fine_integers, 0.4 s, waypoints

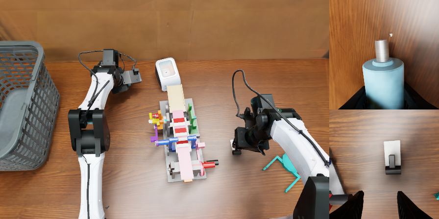R 291 -227 96, 7 15 -99, -10 -98 -15, 41. L 619 227 23, 46 -5 -89, -86 -26 -43, 38. Camera 20 36 866, 48 0 -88, -2 -100 -1
29093,-22730,9608,-29848,1613,-935,4068,61866,22674,2349,-22357,17332,-5860,3773

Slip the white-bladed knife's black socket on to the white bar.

30800,-23539,8792,-31125,68,-1243,4019,61870,22674,2349,-22356,17331,-5862,3350
